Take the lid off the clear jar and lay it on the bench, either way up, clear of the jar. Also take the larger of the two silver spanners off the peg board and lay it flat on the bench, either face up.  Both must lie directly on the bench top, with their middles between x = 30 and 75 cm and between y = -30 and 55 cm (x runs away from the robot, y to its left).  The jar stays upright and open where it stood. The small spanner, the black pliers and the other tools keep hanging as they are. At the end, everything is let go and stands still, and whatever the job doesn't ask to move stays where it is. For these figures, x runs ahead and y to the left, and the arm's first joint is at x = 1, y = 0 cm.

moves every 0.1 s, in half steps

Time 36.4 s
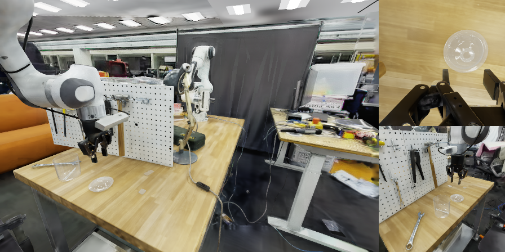C518 R410586390500600502475502403048e396442305

R497486467
R499484472
R500486481
R502488488
R501494496
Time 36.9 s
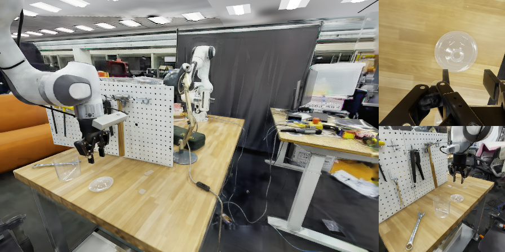C518 R409584386500600500476500403048e393440302

hold
R499502504
R499504504
R499504504
R499504504
R499504504
R499504504
R499504504
R499504504
R499504504
R499504504
R501502504
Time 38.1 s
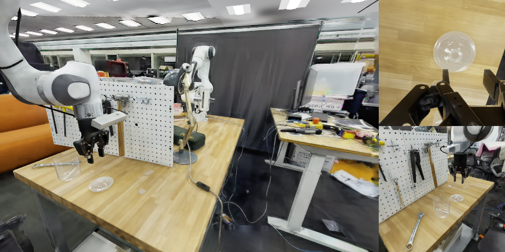C518 R409584385500600499476499403048e393440302

R500502506
R502500507
R502500507
R502500505
R501500503
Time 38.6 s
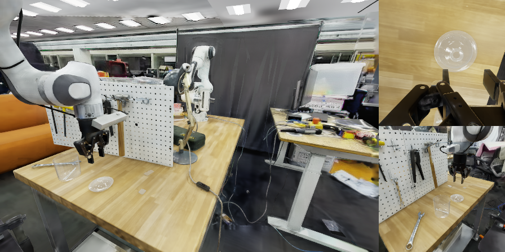C518 R409585386500600499476499403048e393440302

hold
hold
hold
hold
hold
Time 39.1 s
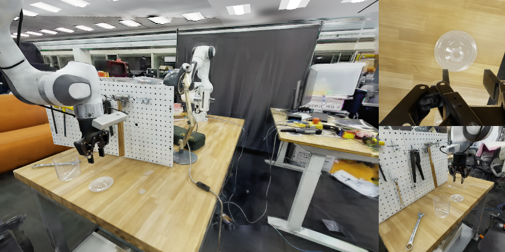C518 R409585386500600499476499403048e393440302

hold
hold
hold
hold
hold
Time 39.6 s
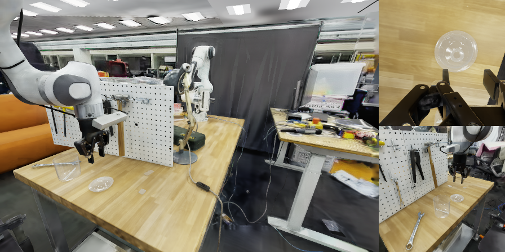C518 R409585386500600500476500403048e393440302

hold
hold
hold
hold
hold
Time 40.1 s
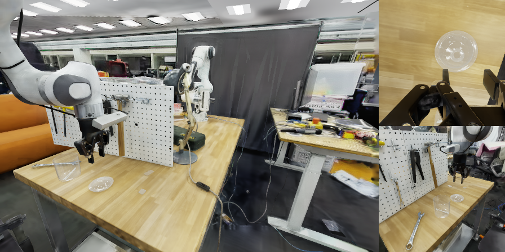C518 R409584386500600500476500403048e393440302

done
